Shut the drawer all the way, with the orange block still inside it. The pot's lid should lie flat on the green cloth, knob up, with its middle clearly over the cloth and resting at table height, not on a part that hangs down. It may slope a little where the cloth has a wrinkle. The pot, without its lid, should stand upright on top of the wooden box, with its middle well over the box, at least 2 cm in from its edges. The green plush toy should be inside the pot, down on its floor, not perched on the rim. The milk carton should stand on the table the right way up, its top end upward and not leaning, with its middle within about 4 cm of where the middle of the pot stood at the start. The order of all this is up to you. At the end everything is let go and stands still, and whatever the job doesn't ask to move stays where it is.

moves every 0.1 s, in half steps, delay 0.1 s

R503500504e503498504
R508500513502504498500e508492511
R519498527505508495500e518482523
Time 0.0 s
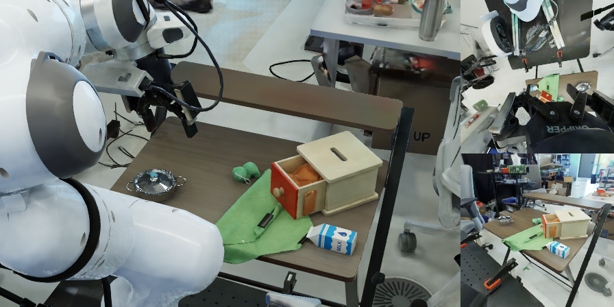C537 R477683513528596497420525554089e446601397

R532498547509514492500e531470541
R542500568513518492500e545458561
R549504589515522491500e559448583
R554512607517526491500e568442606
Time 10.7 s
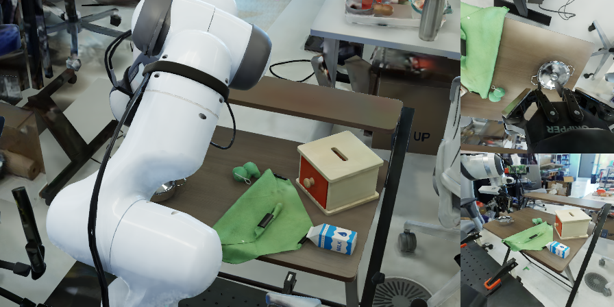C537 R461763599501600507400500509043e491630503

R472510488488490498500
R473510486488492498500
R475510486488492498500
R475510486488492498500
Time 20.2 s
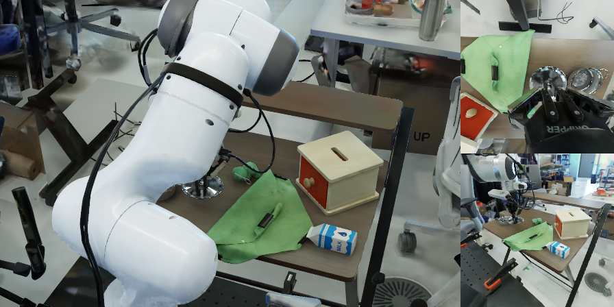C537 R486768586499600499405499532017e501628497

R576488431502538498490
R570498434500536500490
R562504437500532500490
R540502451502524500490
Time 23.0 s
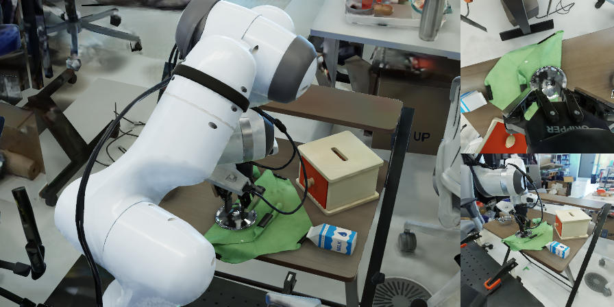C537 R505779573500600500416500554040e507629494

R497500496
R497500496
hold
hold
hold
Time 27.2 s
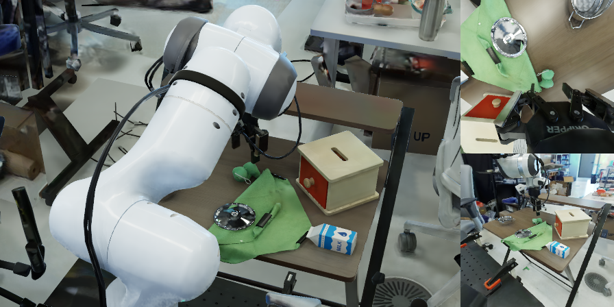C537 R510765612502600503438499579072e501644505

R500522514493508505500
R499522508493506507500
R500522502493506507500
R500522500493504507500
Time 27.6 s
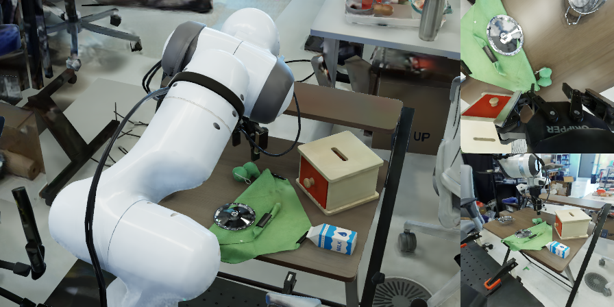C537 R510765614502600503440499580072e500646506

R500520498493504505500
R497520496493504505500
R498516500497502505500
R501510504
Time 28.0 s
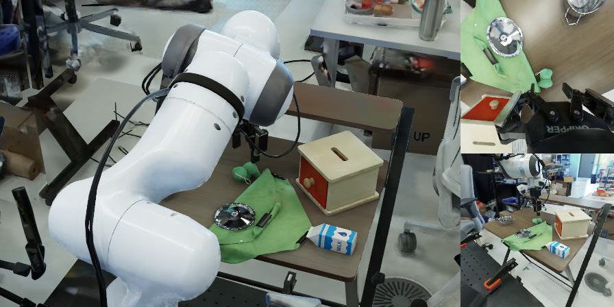C537 R510767613501600500441500581072e500648507

R503504504
R505498503
R502496502
R502496500
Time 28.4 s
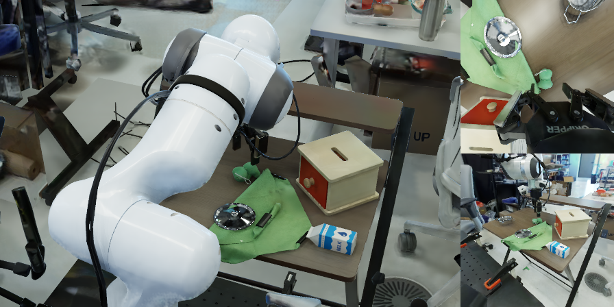C537 R510768614500600500442500581072e500650507

hold
hold
hold
hold
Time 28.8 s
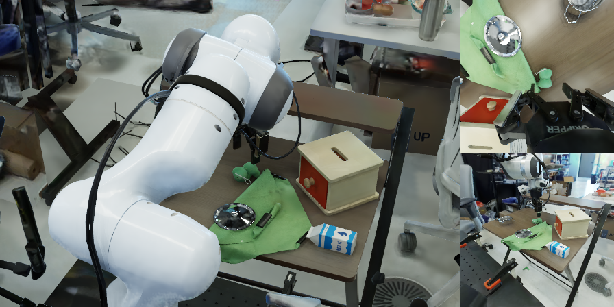C537 R511768614500600500441500581072e500650507

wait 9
R499516496
R502532498500502500500
R502548500
R501560504502504500500
R500560510
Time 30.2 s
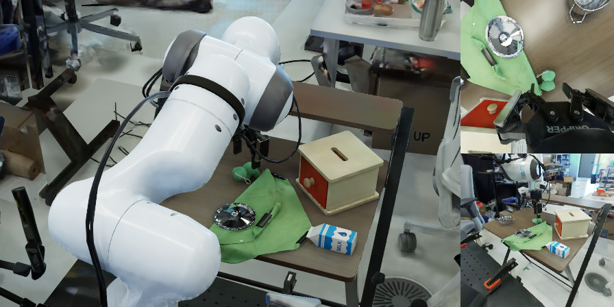C537 R511772612500600498441502581072e500651508

R501556518504504499500
R502544522506504499500
R503534528506504499500
R505522528508504499500
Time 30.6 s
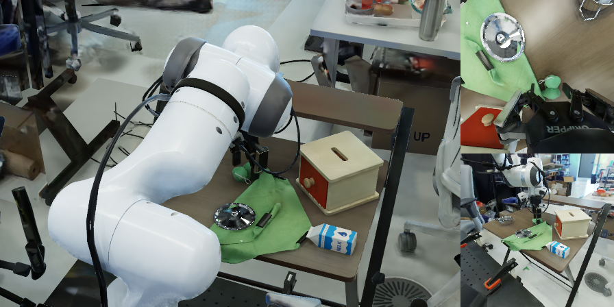C537 R510778610500600497441503581072e500654508

R505516528508504499500
R505512528508504499500
R504510526506504499500
R504510526506504499460
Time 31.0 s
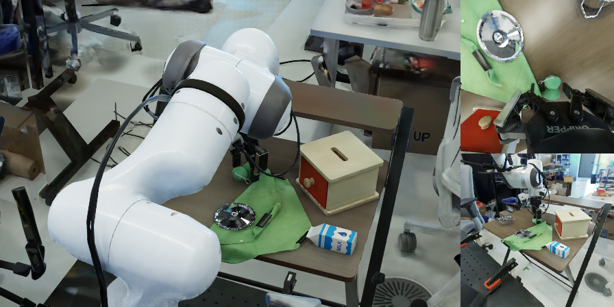C537 R510779611500600497441502581072e500656509

R504510524506504499460
R503510520506504499460
R502510514504504499460
R501506508502502500460
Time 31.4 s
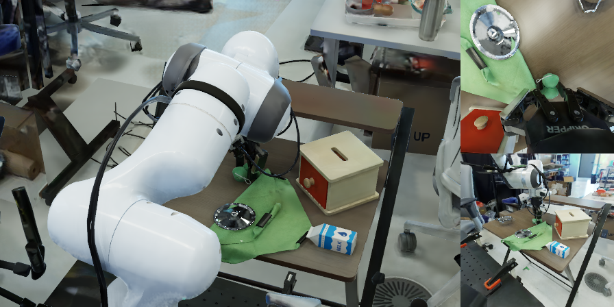C537 R511780613499600499442500582044e500657509

R501502504502502500462
R500498502500500500472
R500496500500500498474
R500496498500500498474
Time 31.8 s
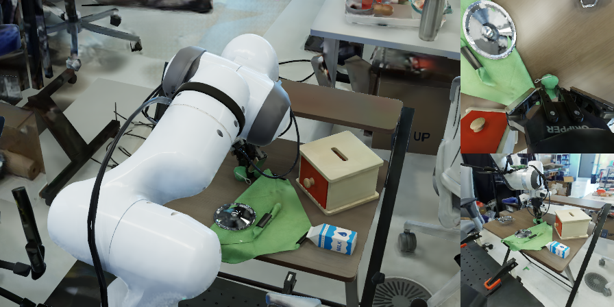C537 R511781614500600500443500582027e500659509

R499498496500500500474
R499498496
R499498496
R499498496
R499498496
R499484496
R499468496
R499444496
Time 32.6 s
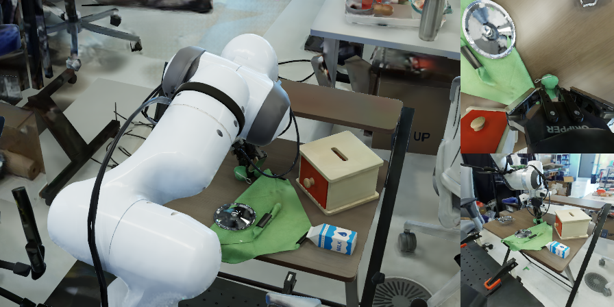C537 R511781614500600500443500582026e500658509

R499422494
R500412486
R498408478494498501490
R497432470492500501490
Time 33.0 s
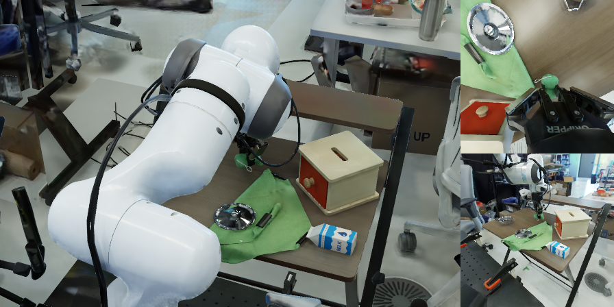C537 R511772618500600503443497582025e500654508

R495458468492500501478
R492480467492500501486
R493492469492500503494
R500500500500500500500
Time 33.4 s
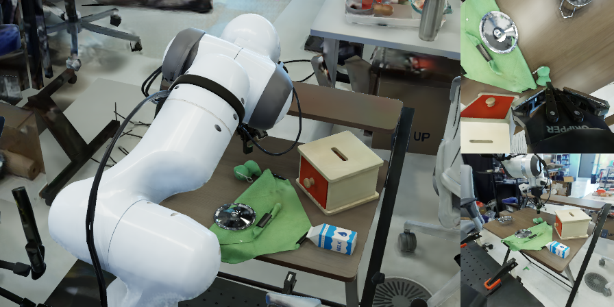C537 R511766617501600503443498582001e500650507

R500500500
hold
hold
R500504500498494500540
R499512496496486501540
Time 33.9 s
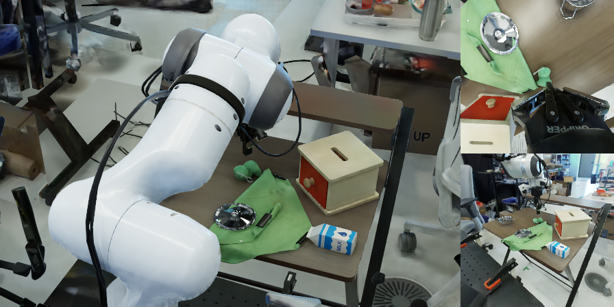C537 R511767617501600503443498582002e500650507

R497520494494480501540
R497528492494476501540
R497534494494480501534
R500536498496486501524
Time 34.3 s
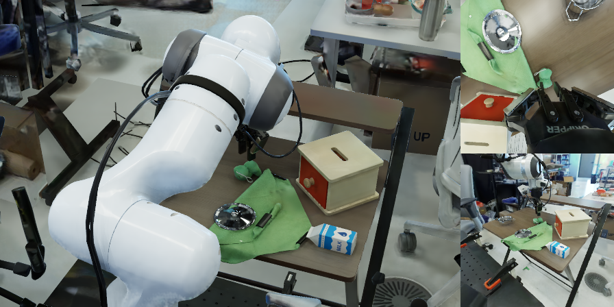C537 R511768616501600502438499578037e500650507

R500536502496490503515
R503536508498492502505
R504542512498494502500
R504548513500494500500
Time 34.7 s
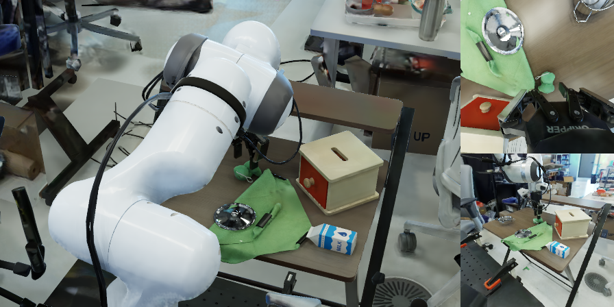C537 R510773614500600500436500577056e501653508

R504548513500494500500
R503544516502494500500
R503536518502494500500
R503530520502494500500
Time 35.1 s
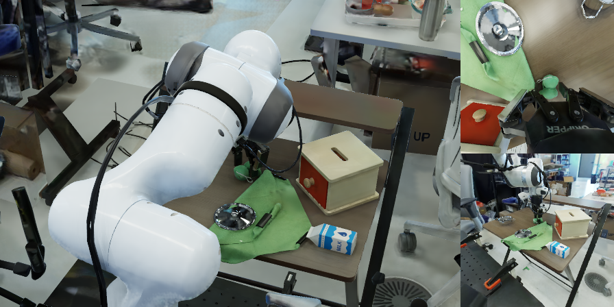C537 R510779613499600499436501577056e501657509

R504520522504494497500
R505514519504494497500
R505510519504494497500
R505508519504494497500
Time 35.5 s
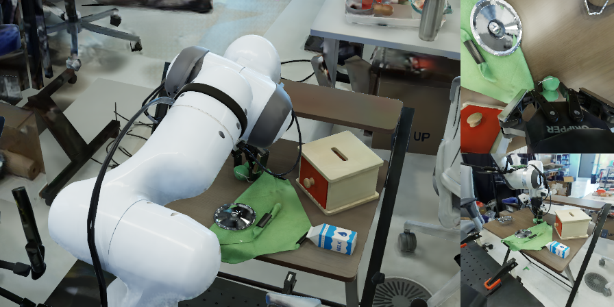C537 R510781613499600499436501577056e501659509

R505510517504494497460
R505510517502494498460
R504510513502494500460
R506508509502496500460
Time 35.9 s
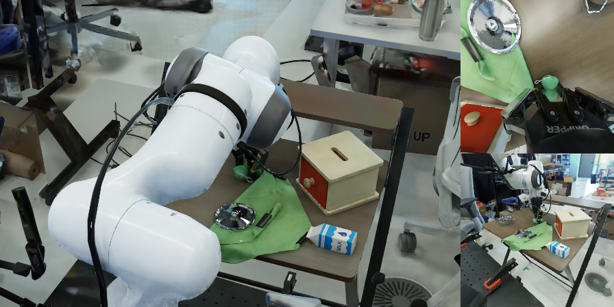C537 R510781615499600499435500576038e500660509

R505506505500498500468
R504502501500500500474
R502500500500500500474
R499500496498500500474
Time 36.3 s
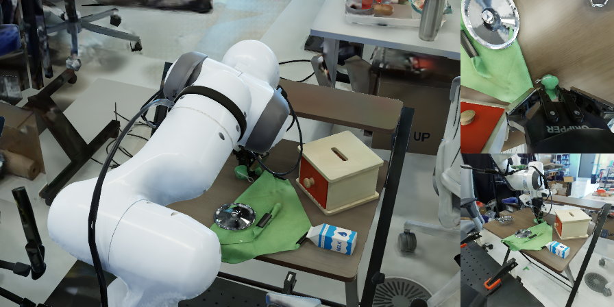C537 R511782616500600500434500575027e500662510

R497500496
R497500496
R497500496
R497500496
R497484496
R497470496
R497446494
R497422492
R494406491
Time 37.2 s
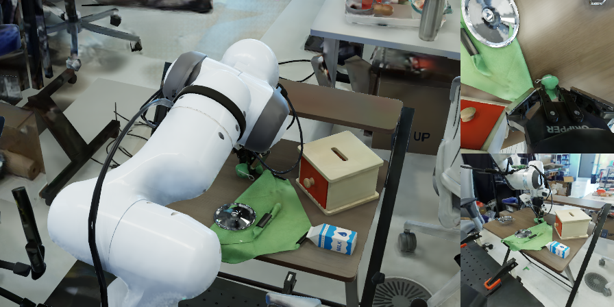C537 R512780617501600501433500575027e500661510

R491398485
R488422480
R487450474
R487472470
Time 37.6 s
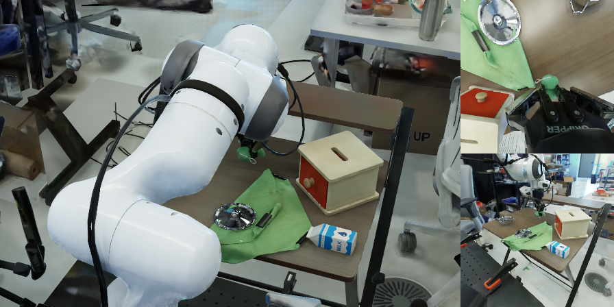C537 R512769619502600502434500575027e499656509

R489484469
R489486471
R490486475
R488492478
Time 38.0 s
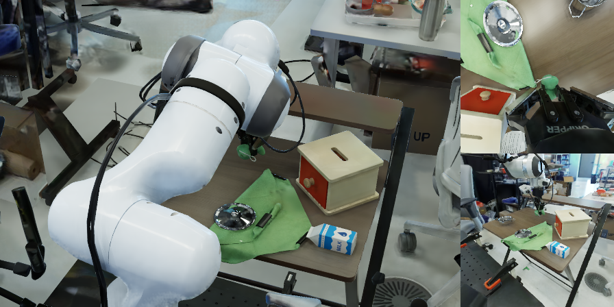C537 R512767618501600501434500575027e500653508

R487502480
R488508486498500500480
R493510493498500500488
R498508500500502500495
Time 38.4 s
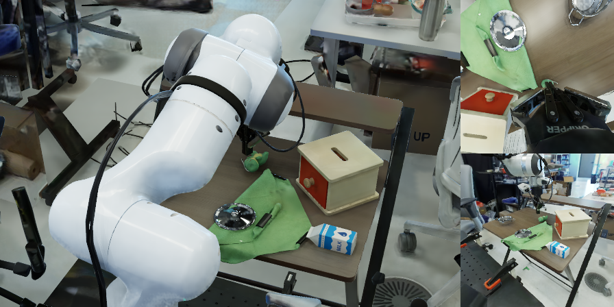C537 R511766615500600499433500574003e501650507

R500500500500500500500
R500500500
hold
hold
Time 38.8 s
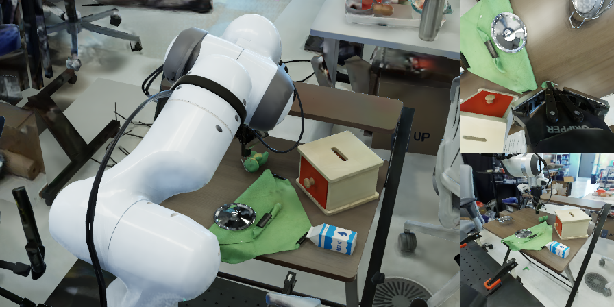C537 R510766614499600499433501574000e501650507

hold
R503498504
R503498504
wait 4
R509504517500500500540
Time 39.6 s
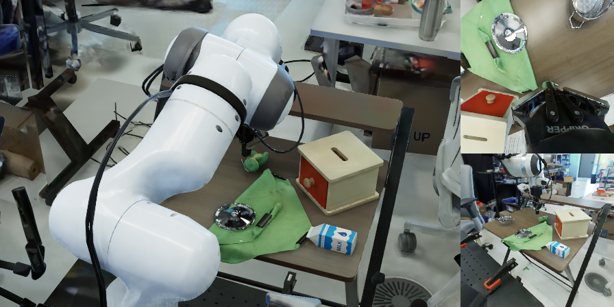C537 R511766614499600499433501574000e501650507

R518506525500500500540
R524508535500500500540
R521512531500500500540
R517518532498498500540
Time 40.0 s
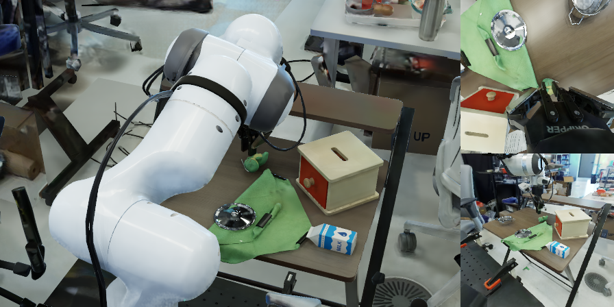C537 R513765616500600500434500575027e501651507

R513520530498496500540
R512520533498496500531
R510518533498496500521
R511518531498496500512
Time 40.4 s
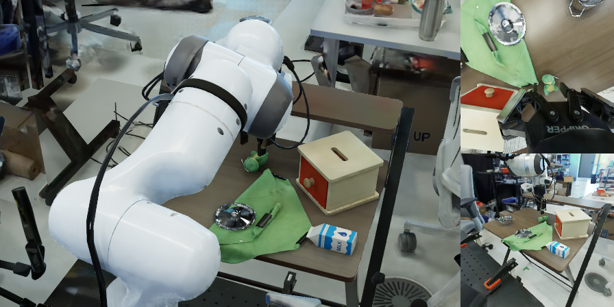C537 R515765619500600500434500575066e501654508

R511518531
R511518527
R508518521
R505518515
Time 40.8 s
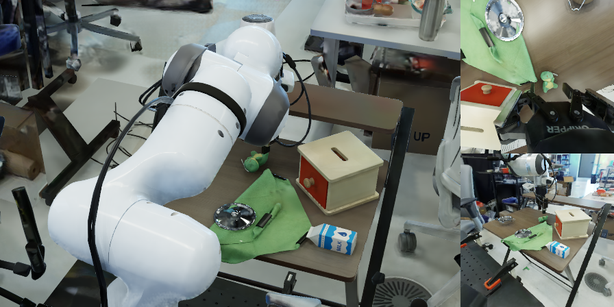C537 R516766621500600500434500575073e499659509

R502516512
R500514510
R504508513
R511496518
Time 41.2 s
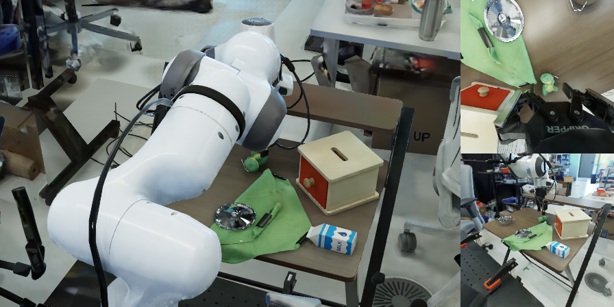C537 R515769621499600497433501574073e498662510

R519484519
R521478517
R516480510
R509488503
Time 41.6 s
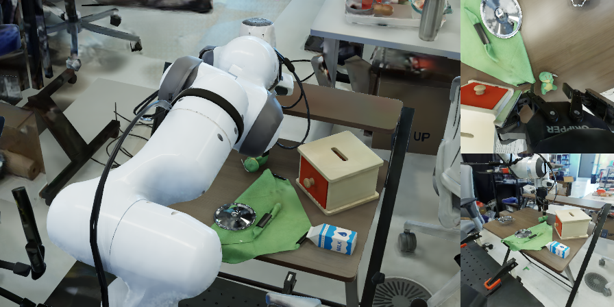C537 R516769623499600499433501574073e497665511

R502498498
R497502496
R497502496
R497502496
R497500496
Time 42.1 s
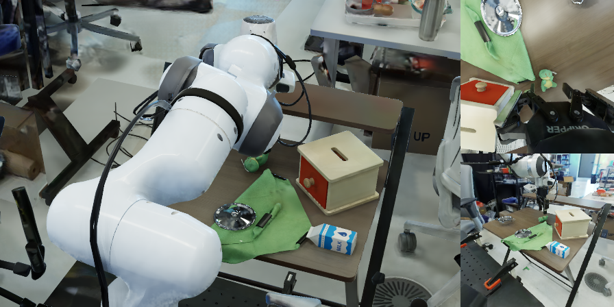C537 R517768623500600499433501574073e497665511

R499500496
R499500496
R499500496
R499500496
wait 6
R501510506502490500491
R498524512502480500491
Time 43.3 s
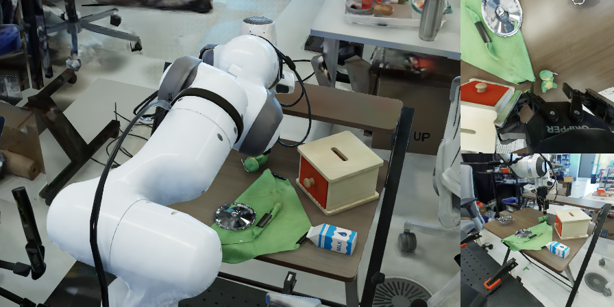C537 R517768623500600499433501574072e497665511

R498538514502476500489
R497550519504478499500
R499558520504484499500
R502556522506488499500
